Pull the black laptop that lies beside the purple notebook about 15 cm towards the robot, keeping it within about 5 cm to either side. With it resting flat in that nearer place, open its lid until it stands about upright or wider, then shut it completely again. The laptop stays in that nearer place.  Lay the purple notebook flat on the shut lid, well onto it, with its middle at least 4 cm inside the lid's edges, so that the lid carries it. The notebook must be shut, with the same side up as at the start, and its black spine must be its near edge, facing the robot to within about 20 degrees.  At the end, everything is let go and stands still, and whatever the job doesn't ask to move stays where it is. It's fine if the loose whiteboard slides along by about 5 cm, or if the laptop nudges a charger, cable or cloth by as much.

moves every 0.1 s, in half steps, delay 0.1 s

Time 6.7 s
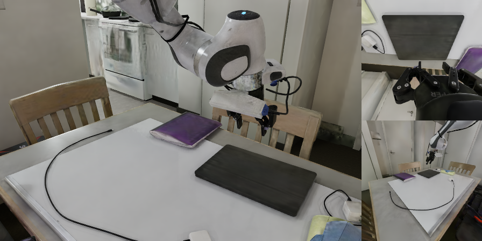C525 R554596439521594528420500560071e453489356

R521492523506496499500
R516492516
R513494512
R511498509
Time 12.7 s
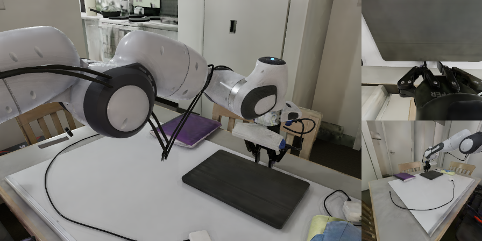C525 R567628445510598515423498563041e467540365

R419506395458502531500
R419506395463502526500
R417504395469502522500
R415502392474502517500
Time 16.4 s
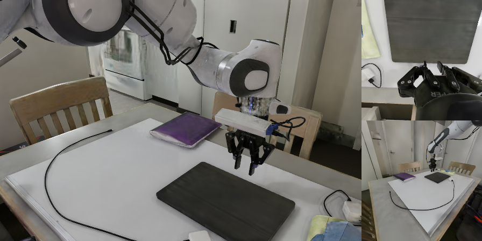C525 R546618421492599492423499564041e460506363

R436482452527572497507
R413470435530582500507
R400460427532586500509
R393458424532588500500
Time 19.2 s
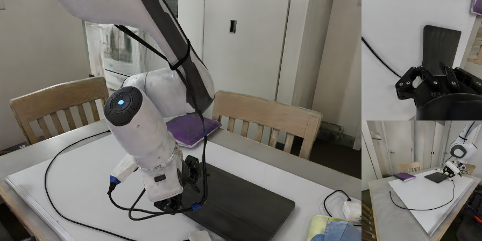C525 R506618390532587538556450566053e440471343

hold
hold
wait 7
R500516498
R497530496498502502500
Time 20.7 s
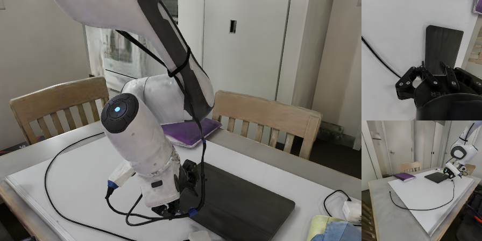C525 R505621389533587538557450565053e440472345

R517530512
R520522517
R524516521
R523514523
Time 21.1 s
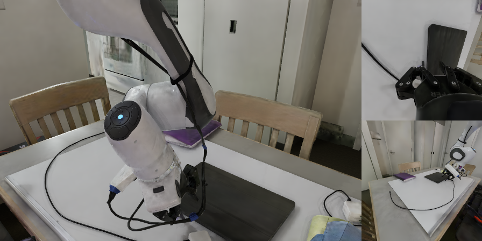C525 R506624390532587538557450565053e442474347

R521514523
R520514521
R514516516
R509516511
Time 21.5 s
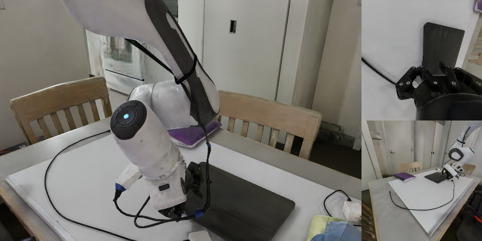C525 R508624393533586539556449565053e443475348

R507514509
R507514509
R507514509
R507512509
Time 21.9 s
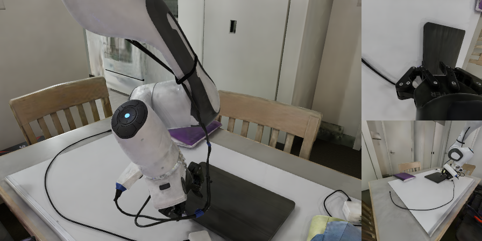C525 R508625393533586538556450566053e443476348

R507510507
R507506505
R506500501
R506494501
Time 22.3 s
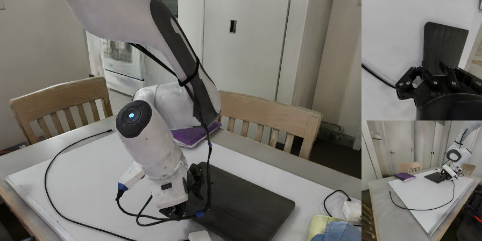C525 R509627394532588536557452566053e445477350

R506494501
R506494501
R506494501
R506494501
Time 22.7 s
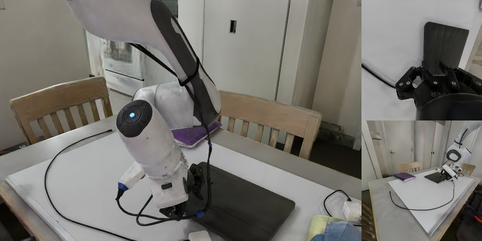C525 R509627394532588536558452566053e445478350

R506494501
R506494501
R506494501
R506494501
R508486503
R509480505
R511470507
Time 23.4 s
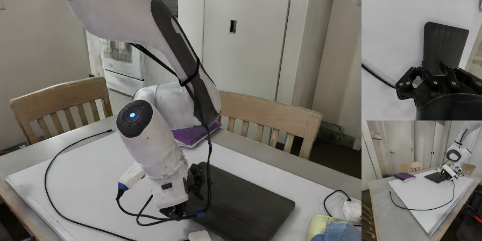C525 R509627394531588536558452566053e445478350

R513462508
R513450510505500495500
R513440510507500493500
R515424510509500491500
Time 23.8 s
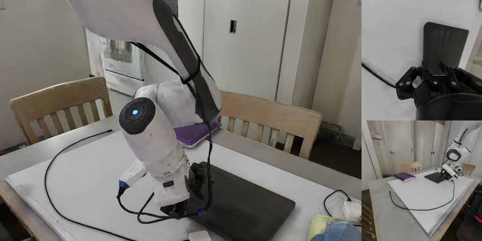C525 R509626394531588536558453567053e446478349

R517408512509500489500
R517392512514500488500
R514380514516500484500
R516372516518500482500
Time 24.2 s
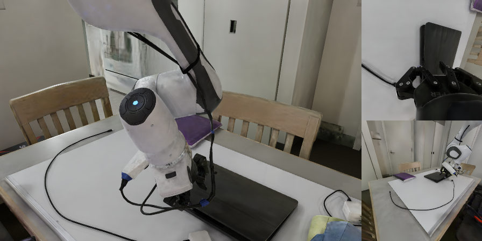C525 R511619396533586538557449565053e443475346

R516368520520498482500
R519366529523498481500
R524368535523498481500
R532374546520498484500
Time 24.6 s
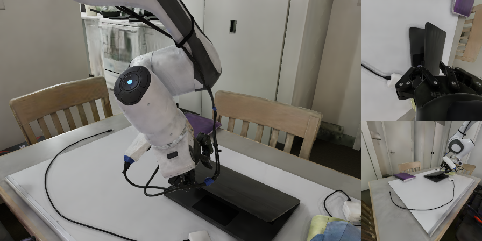C525 R515605400539581543553442562053e437469341

R539382555518498488500
R543404560509498495500
R539428555
R533454542498500504500
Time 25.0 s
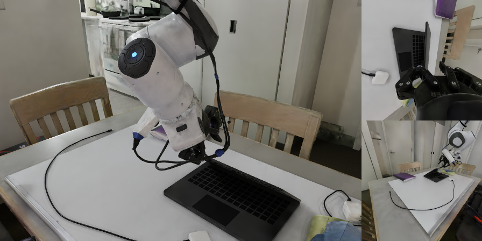C525 R521590407543577548550436558053e434466338

R526472536495500507500
R516486530495502507500e499502506
R519492529495502509500e490500517
R511498524491500511500
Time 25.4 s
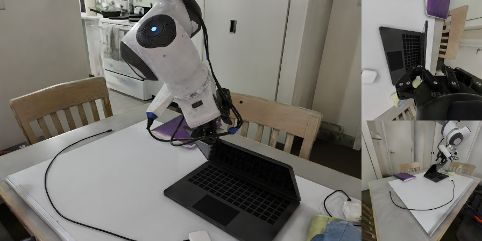C525 R528583414542577547550437559053e435466337

R497504520486500512500
R500504530483498520500
R497506524483500520500
R511502538476502527500
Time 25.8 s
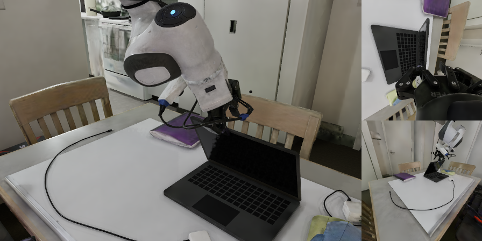C525 R534580419540581543552442562053e433467342

R531498558472502531500
R547498574465502534500
R560500586463502534500
R560510584466502532500
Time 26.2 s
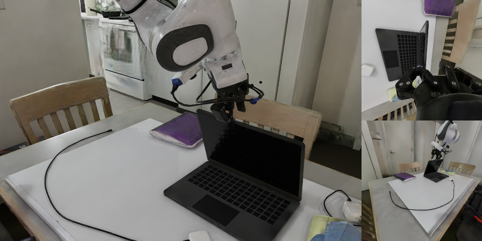C525 R537579425530589533558455568053e433469347

R559518578466502528500
R547524562473500523500
R534526547477500519500
R519526527484500514500
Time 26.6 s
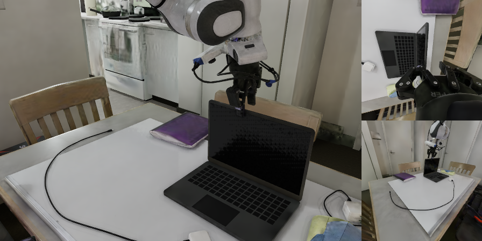C525 R547577437517597519563474573053e441481359

R509520509489500511500
R500514498491500509500
R495510489493500507500
R492508487493500507500
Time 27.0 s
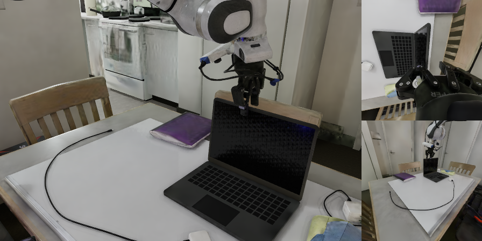C525 R549579441515598516564478574053e445488363

R490508485493500507500
R490506485495500507500
R491504491
R493502495
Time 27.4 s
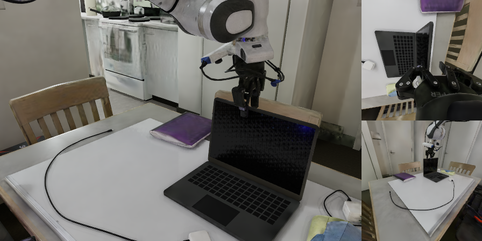C525 R549580440513598513564482574053e446489363

R494500499
R496500501
R496500501
hold
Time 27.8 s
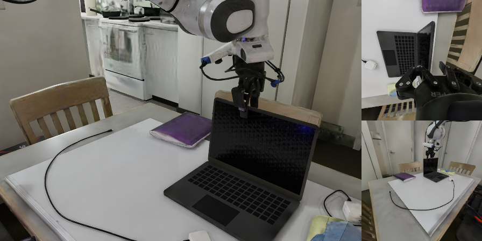C525 R549580439512598513564483575053e446489363

hold
hold
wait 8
R493512489496500503500
R484524480491500507500
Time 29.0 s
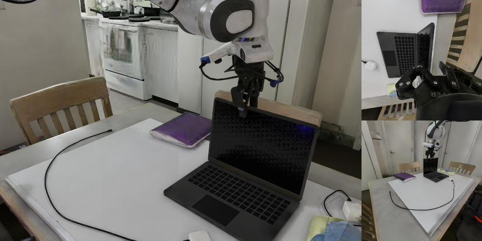C525 R548580439511598513565483574053e446489364

R465516457484500512500
R449502437480500514500
R436492417480500514500
R422484399480498512500
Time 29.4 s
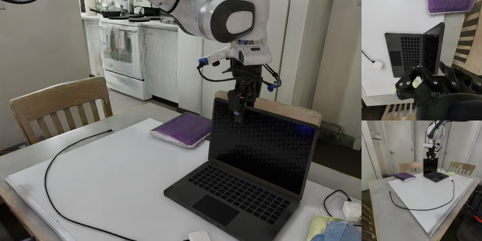C525 R545583436506599508565490575053e445489364

R410492386485498508500
R397502372489498505500
R394524366494498503500
R392540365
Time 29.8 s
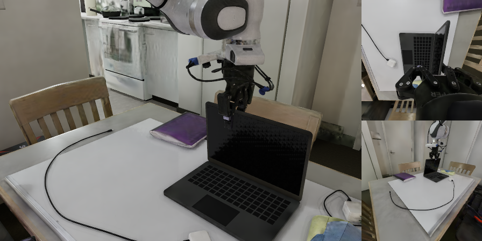C525 R534583422500600501566499575053e439480359

R395560370
R400574379
R409584392
R419590405
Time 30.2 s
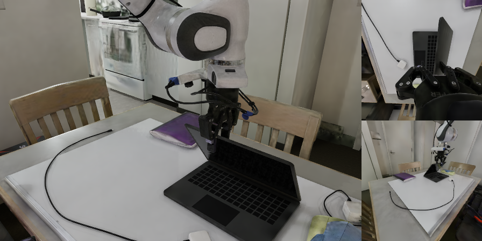C525 R522592406499600501567501574053e433472351

R431594423499496496500
R441594438501496496500
R453592458502496496500
R463590473502496496500
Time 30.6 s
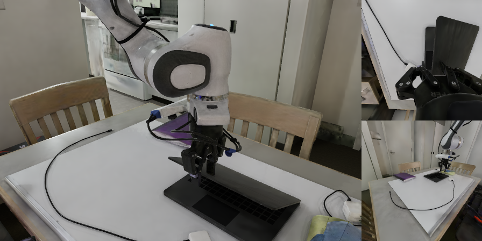C525 R513607394499600499567502574053e432470349

R478584485
R487580492
R496568498
R500558500
